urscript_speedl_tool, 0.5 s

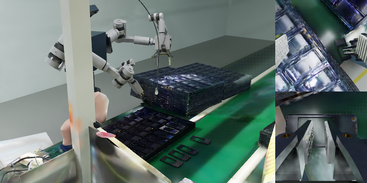R 54 816 2030, 47 85 24, 44 0 -90, 14. L 169 547 1999, 4 94 -34, -99 1 -10, 79. Camera 849, 0 34 94, 100 0 0

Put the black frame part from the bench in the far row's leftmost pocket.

speedl(in_tool([-0.001, -0.001, 0.012, 0.00, 0.00, 0.00]), a=5) # right
rq_move(203) # right
speedl(in_tool([0.000, 0.000, 0.000, 0.00, 0.00, 0.00]), a=5) # left
rq_move(0) # left
